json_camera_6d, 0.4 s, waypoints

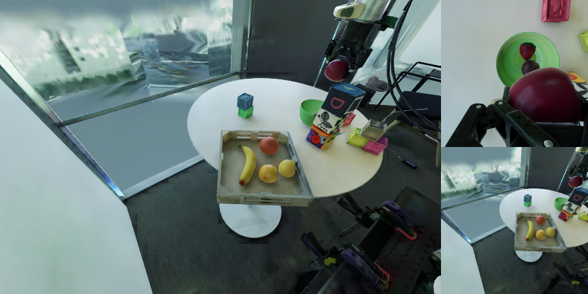R 447 -285 634, -1 69 72, 44 65 -62, 74. Camera 493, 0 -70 -72
{"arm": {"position": [0.447, -0.285, 0.634], "rotation": [0.897, -0.313, 0.311, 0.441, 0.648, -0.621], "gripper": 0.074}}

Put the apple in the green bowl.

{"arm": {"position": [0.448, -0.221, 0.709], "rotation": [0.883, -0.333, 0.331, 0.469, 0.633, -0.616], "gripper": 0.050}}
